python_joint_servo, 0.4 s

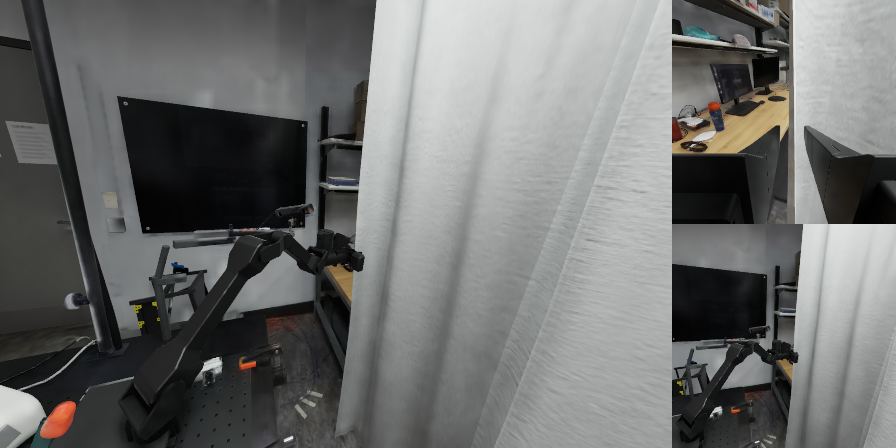R joints 38 138 95 38 20 1, 561 365 162, 95 31 -8, 31 -95 0, 22. Camera 170 -345 504, 36 89 -27, 93 -36 7
arm.servo_j([0.666, 2.413, 1.664, 0.666, 0.355, 0.021])
arm.gripper.move(0.022)

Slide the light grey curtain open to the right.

arm.servo_j([0.665, 2.434, 1.703, 0.648, 0.359, 0.021])
arm.gripper.move(0.000)
